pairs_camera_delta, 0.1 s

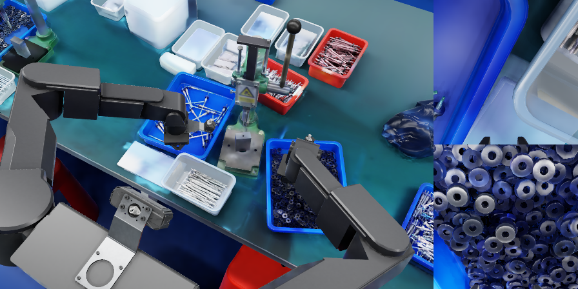R 212 113 1172, 0 55 84, 93 32 -21, 27. L -111 2 1235, -2 56 83, 4 83 -56, 14. Camera 1137, 0 -55 -84

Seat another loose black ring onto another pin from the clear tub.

R: position x=+0 y=+2 z=+2 rotation rx=-0.2 ry=+0.0 rz=+0.0 grip=+2 | L: position x=+29 y=+19 z=-53 rotation rx=+0.7 ry=+9.1 rz=+11.2 grip=-1
